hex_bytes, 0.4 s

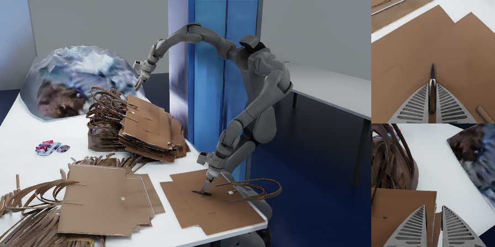R -350 559 2281, -49 81 33, -7 -41 91, 33. L 89 895 1447, -33 93 17, 34 -5 94, 13. Camera 920, 0 34 94, 100 0 0

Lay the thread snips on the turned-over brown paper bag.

800800800800800800B5F83A7F674D800800800A5A
